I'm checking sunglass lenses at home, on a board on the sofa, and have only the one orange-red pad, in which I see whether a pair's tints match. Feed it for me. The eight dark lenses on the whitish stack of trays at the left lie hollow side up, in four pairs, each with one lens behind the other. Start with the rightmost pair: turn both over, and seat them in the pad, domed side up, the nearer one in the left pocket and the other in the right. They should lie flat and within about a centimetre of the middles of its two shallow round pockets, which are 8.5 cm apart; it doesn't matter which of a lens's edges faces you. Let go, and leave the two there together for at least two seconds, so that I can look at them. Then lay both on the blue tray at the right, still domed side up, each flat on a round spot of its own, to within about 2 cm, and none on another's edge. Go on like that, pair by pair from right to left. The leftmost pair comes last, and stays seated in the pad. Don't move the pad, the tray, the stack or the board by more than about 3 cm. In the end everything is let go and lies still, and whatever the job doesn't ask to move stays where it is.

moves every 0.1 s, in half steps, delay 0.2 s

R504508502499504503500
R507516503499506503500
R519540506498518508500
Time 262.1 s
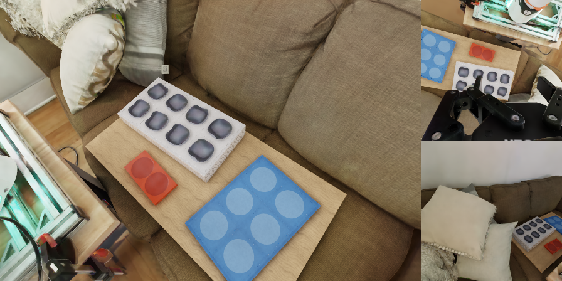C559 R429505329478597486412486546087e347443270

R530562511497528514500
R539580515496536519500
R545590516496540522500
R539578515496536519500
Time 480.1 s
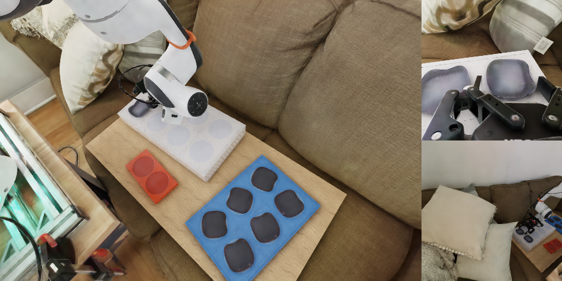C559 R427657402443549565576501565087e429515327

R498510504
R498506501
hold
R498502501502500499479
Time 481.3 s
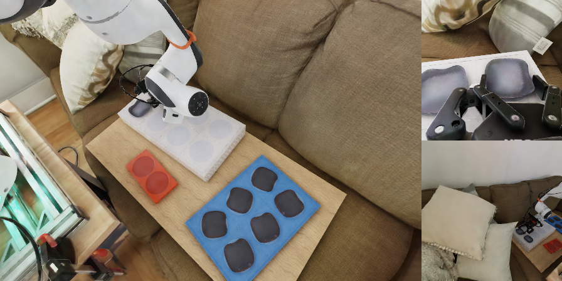C559 R427657403443549566575500566074e429514327

R496420469519484478490
R495412457524478471490
R494408448527474469490
R493414440529472468490
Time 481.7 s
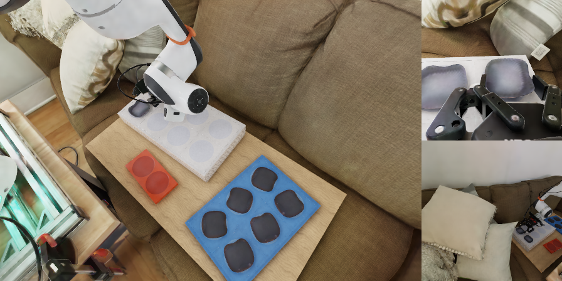C559 R428651401443550565568484572074e429509326

R489420435531472467490
R486430430532470466490
R484436426533470467490
R485444425532470469490
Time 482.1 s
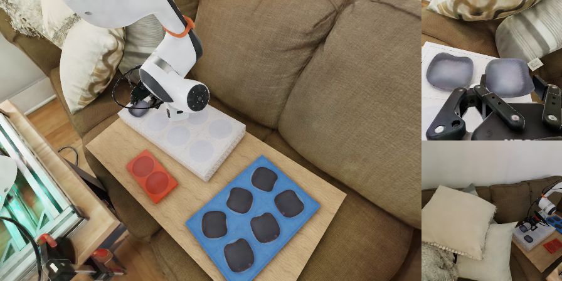C559 R429645394442550564552462577074e430502321

R485446425532472469490
R484448426533470470490
R484446426535470469490
R484446426535470469490
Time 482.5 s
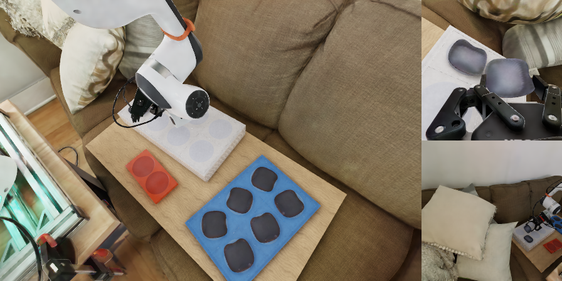C559 R429643385441551563534445576074e431499316

R485444428535470469490
R486444427535470469490
R486444427535470469490
R485444425535470469490
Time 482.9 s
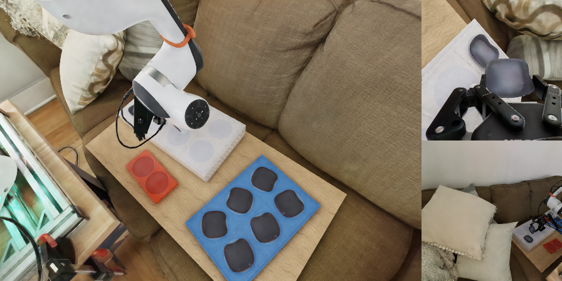C559 R429641375441552562508428569074e432495310

R485446425535470469490
R483448422535468469490
R485452421535468469490
R483456419536468471490
